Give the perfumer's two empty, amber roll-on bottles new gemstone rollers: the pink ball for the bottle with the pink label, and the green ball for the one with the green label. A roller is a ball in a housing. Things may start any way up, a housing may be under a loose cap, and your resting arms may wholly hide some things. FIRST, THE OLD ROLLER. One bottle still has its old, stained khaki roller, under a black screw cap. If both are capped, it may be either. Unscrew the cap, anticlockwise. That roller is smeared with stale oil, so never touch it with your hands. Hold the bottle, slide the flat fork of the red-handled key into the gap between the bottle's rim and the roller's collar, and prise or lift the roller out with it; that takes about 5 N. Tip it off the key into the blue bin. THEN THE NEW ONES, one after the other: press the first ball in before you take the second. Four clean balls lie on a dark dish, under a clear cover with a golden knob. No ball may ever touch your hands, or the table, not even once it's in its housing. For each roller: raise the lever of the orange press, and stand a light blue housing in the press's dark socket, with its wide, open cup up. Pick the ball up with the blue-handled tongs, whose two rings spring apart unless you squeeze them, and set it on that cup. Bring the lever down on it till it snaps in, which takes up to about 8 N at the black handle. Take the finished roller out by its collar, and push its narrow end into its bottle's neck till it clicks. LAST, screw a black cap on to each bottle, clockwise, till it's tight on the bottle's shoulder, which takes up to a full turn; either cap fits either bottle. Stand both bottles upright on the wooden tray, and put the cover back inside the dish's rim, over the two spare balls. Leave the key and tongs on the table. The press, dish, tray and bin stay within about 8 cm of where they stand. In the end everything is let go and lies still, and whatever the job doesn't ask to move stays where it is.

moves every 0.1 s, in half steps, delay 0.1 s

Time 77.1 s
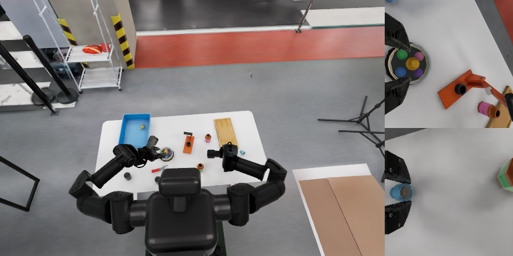C557 R559846387505600499511500599029e603755332 L453827409539576552580500440044e375760316

R463434545505510521490
R436450579511520536490
R414476597514530549490
R398492595517538559490
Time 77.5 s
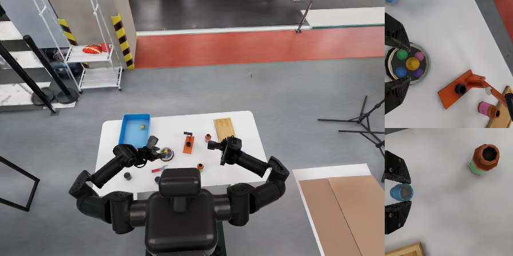C557 R547838400482598506524499597029e601758331 L453827409539576552580500440044e375760316

R392494590520540564490
R389494582527542567490
R387496576531544569490
R386500560538546569490
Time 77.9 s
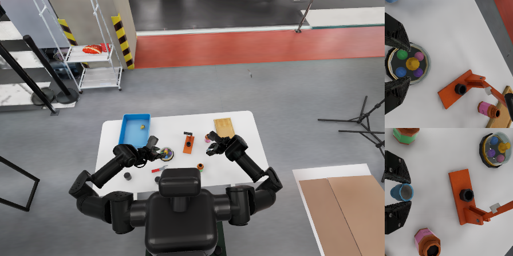C557 R522835419445576534551498586029e591774322 L453827409539576552580500440044e375760316

R387502547541548566490
R411508516533536550490
R437512497525526536490
R472506498514514517490e455524460
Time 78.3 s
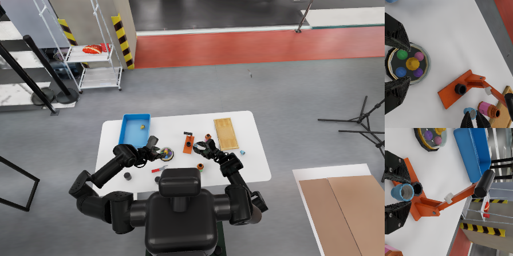C557 R504834426437539567572499569029e577789305 L453827409539576552580500440044e375760316

R491510494501504504490
R503496505
R500494503
R498492504
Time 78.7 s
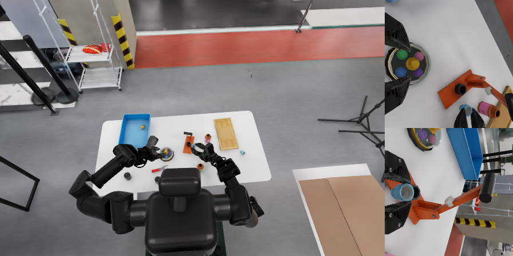C557 R503836425437538568574501568029e573792302 L453827409539576552580500440044e375760316

R498494504
R500496503
hold
hold
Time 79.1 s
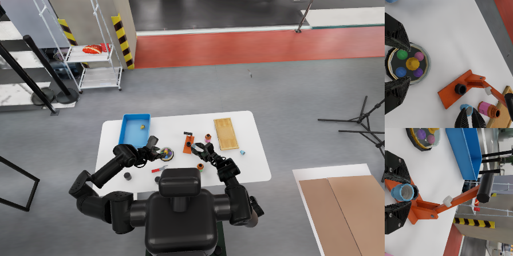C557 R503835425437538568574500568029e572792303 L453827409539576552580500440044e375760316

hold
R481500518
R465502537
R455504544
R456508542
R474512525
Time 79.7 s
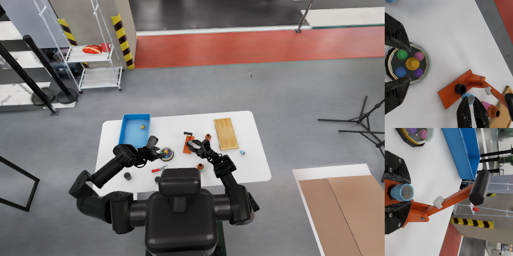C557 R495836433437538568574500568029e568792309 L453827409539576552580500440044e375760316

R490514510
R500520500e511494509
R498518497e514494510
R502514496
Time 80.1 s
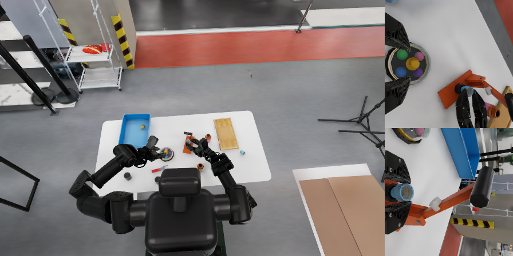C557 R494838434437537568574500568029e567792312 L453827409539576552580500440044e375760316

R500508497
R502504499
R502504499
R502504499
R502504499
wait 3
L503514505
L507530510
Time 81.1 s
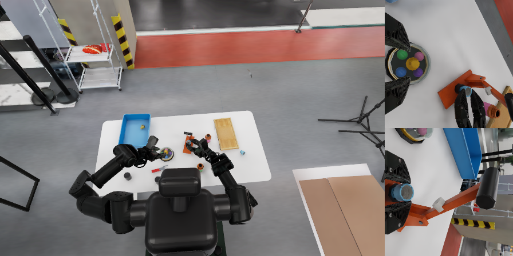C557 R494839434437538568573500568029e567792313 L453827409539576552580500440044e376761317

L515548514
L520556518
L520550518
L517540517
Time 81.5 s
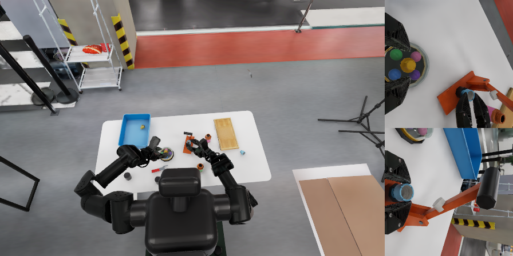C557 R494839434437538568573500568029e567792313 L456836413539576552580500440044e380764319

L511520512500498500460
L505508504500498500460
L502504499500500500464
L502504499499500498483
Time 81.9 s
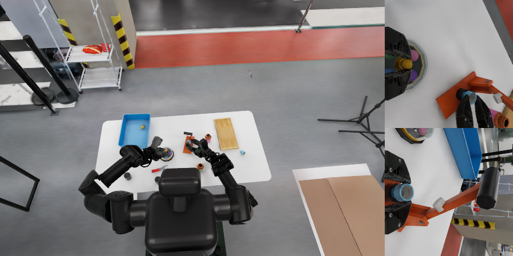C557 R494839434437538568573500568029e567792313 L457838415539576552580500440018e382766320

L502504499499500498483
L500504497500500500483
L500504497
hold
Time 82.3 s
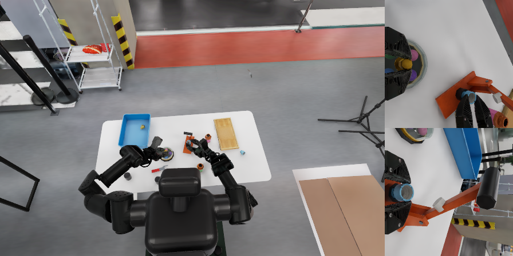C557 R494839434437538568573500568029e567792313 L457838415539576552580500440018e382766320

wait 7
R500506500 L500488497
R500514500 L500472497
R500510500500500500517 L500454500
R498502501500500500517 L500444507
R497496502503498500515 L504438534502496499490
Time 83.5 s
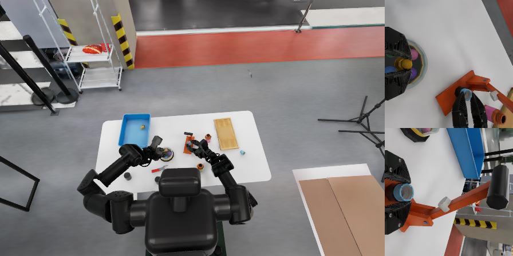C557 R495841434437538568574500568038e568792312 L457833413539577551580500440018e383765322

R497496502503498500507 L510434556502494499490
R512484486e528494491 L522454604504488499490
R527472469e545492471 L524484637504482499490
R554456448498486494500 L531508646502476499490
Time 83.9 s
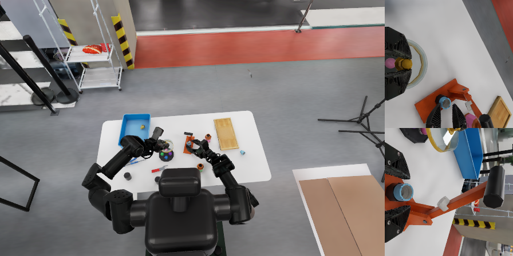C557 R497839432437538568573500568044e573789312 L460826431534576555585500447018e392764332

R570442436493474490500 L531514646502472499490e622504584
R588428458493448483500 L529514626502472499490e617496570
R585434468491424477500 L528514603500472497490
R583448493496436481500 L512530567500478500490
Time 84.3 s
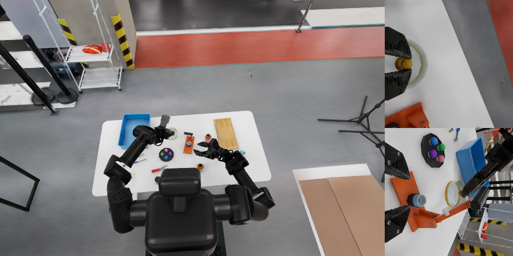C557 R511828418421550537543501591044e589781313 L466831456523576561593500464018e412765345

R563468500498450487500 L507546539499484498490
R529494497498474494500 L499548516500490500490
R512494511 L501538504
L501520502500500500517
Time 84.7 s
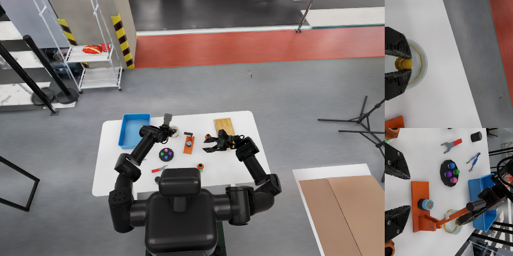C557 R519825418418554519523500597044e595772324 L467839460519576563596500472018e421765349

L502508499500502500517
L501498502500500500515
L501496502502500499507
hold
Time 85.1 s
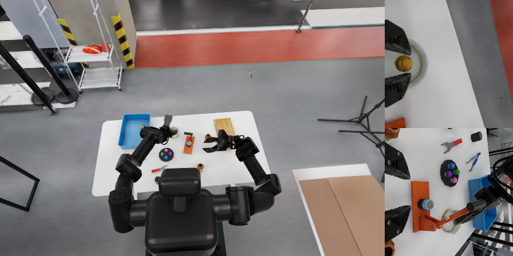C557 R519824418418554519523500597044e594772324 L467840460519576563596500471033e422765349

hold
hold
hold
L496486491
L493472480
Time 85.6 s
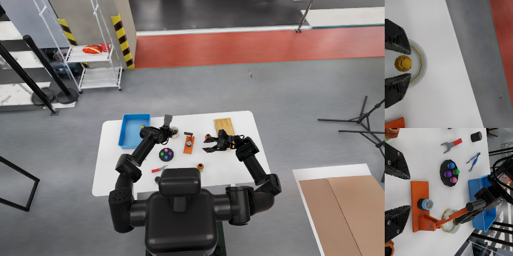C557 R519824418418554519523499597044e594772324 L467839459519575563596500471033e420766348

L484442467500502500529
L482420457500504500529
L452428445503514500523
L429452433504526499509
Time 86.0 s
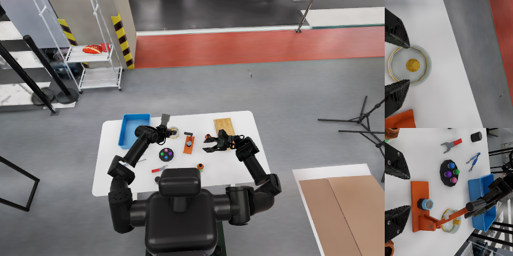C557 R519824418418554519523499597044e594772324 L463826451523575562594499466059e407765342

L395482419503532500500
L393492413503534500500
L388504410504534502500
L393510406503536500500
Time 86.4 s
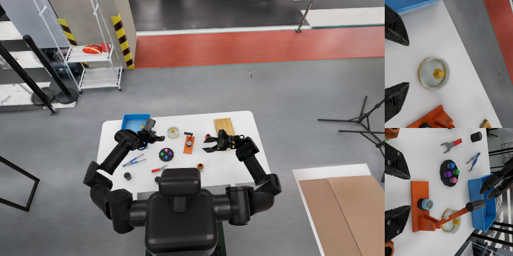C557 R519824418418554519523499597044e594772324 L442822435538573557584499445061e383759327

L392520405501536502500
L389524407501536502500
L390530406500534500500
L387536408500532500500
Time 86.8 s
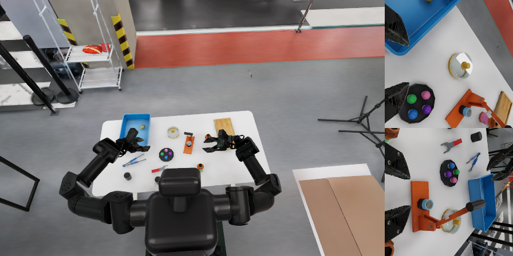C557 R519824418418554519523499597044e594772324 L421824417553571546566500425061e368750311

L389546411500532500500
L392552415500530500500
L415546435498520501500
L438538453498514501500
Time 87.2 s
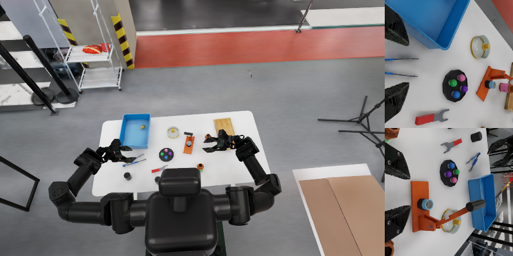C557 R519824418418554519523499597044e594772324 L402831401562570535548500412061e364746303

L472520478500508500500e504516495
L487514492
hold
hold
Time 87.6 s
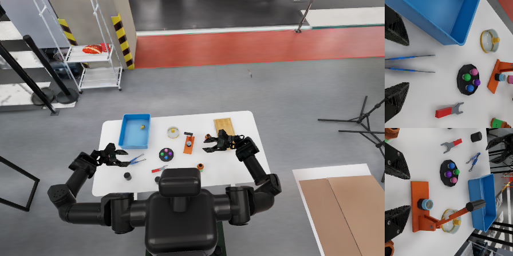C557 R519824418418554519523499597044e594772324 L399833399564570533545500411061e364747302

hold
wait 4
L508516504
L515532507
L522552511
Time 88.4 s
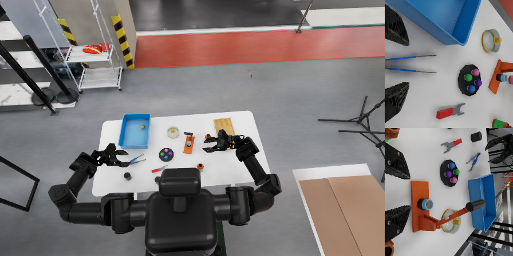C557 R519824418418554519523499597044e594772324 L400837399564570532545500411061e366750303

L524564513
L522556511
L517542510
L506520508500498500466
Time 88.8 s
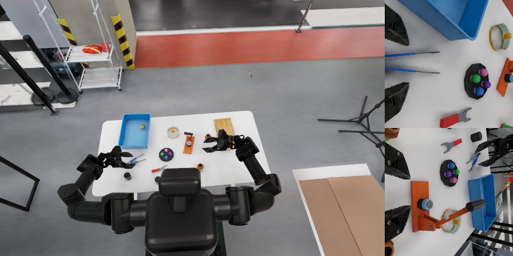C557 R519824418418554519523499597044e594772324 L404848401564570532545500411061e369756307

L502508503500498500466
L498500504500500500472
L500498503500500500488
hold
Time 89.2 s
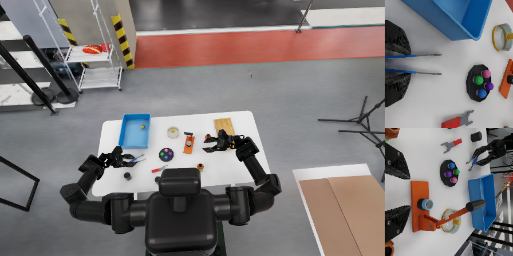C557 R519824418418554519523499597044e594772324 L404849402564570532546500411029e371758308

hold
hold
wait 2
L500484500
L500470500
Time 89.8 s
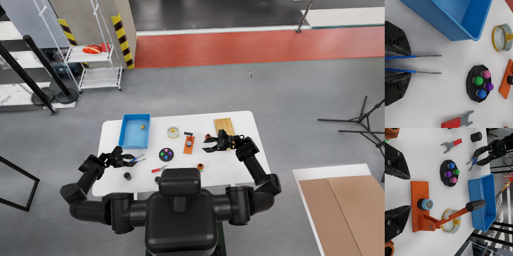C557 R519824418418554519523499597044e594772324 L404848402563570532546500411029e370756307

L512436506500504503500
L524408513497508507500
L547400528498516511500
L560412534498520514500
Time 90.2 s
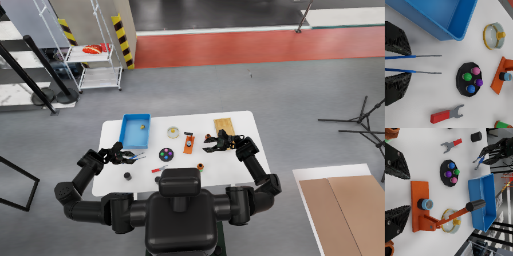C557 R519824418418554519523499597044e594772324 L408835403561575526541499409029e368751309

L593430550496530522500
L617446560493536529500
L636478569496540529500
L625512567497538531500
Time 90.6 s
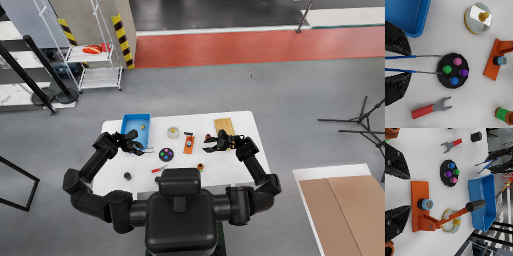C557 R519824418418554519523499597044e594772324 L428826413549586510519500402029e375752324

L586536543496526522500
L553538527498516514500
L514528512499504508500e530516518
L508510504e512512504
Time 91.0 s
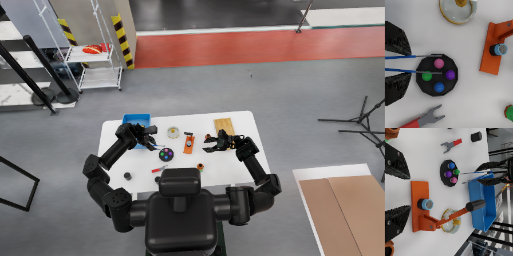C557 R519824418418554519523499597044e594772324 L440832419539592502505500400029e387754338

hold
hold
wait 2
L511508502499506513500
L519514506499512527500
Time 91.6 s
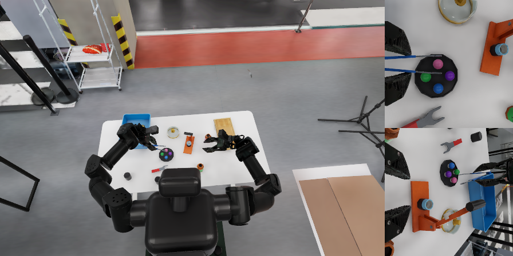C557 R519824418418554519523499597045e594772324 L439833419536593502505500400029e390755339

L523514506501510519500
L509518503502504506500
L493524500
L498526497
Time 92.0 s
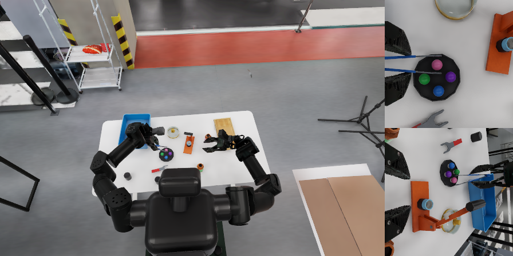C557 R519824418418554519523499597045e594772324 L442836420528596501501501400029e394755342

L500516497
L499508498
L500504500500500500483
L500504500500500500483
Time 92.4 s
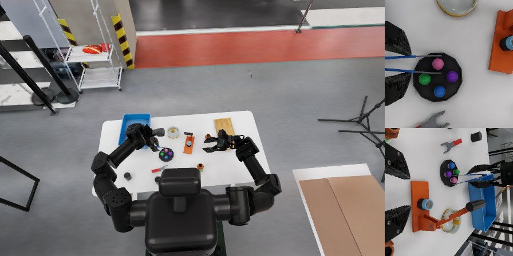C557 R519824418418554519523499597045e594772324 L442838420528596501501501400026e394756342

L502502499500500500486
L502502499500500500492
L502502499500500500492
L502502499500500500492
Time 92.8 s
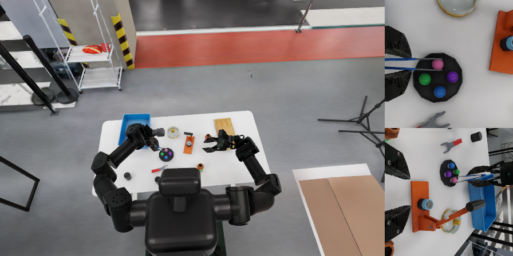C557 R519824418418554519523499597045e594772324 L442839420528596501501501400020e394756342

L500488500
L500476500
L504450502
L509432506500498497490
L537434515501492494490
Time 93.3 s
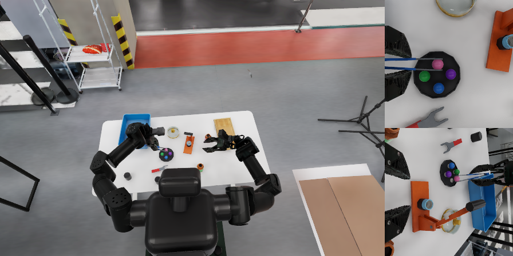C557 R519824418418554519523499597045e594772324 L443832419528596500501499400020e394755343

L559446522503488493490
L588470522503486491490
L594486523502484489490
L599502519501482487490
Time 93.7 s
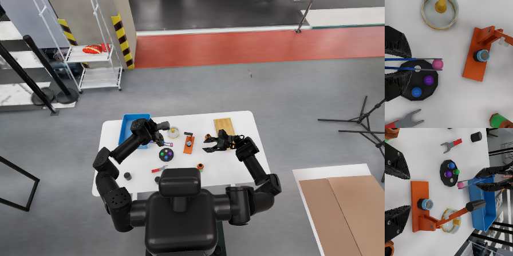C557 R519824418418554519523499597045e594772324 L458825424533594504512500401020e400755347

L598512522502480489490
L578516514499486491490
L557514509498490494490
L520508508500492497490
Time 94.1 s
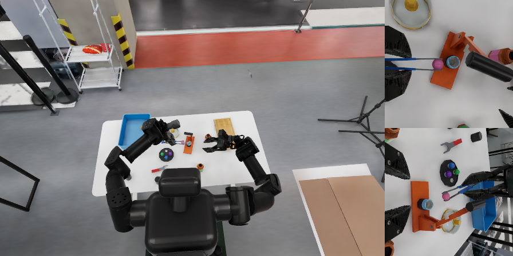C557 R519824418418554519523499597045e594772324 L474828427538592509522500403020e410758350

L508502501
hold
L498496501
L498496501
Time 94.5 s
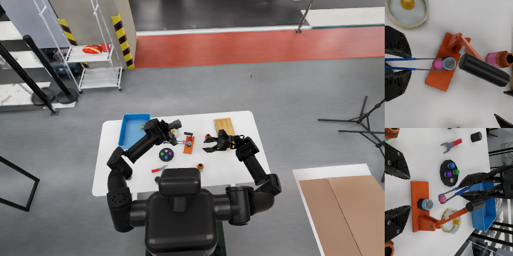C557 R519824418418554519523499597045e594772324 L475829427538592509523500403020e412759350

L498498501
L498498501
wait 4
L522502507
L545506512
L547514511
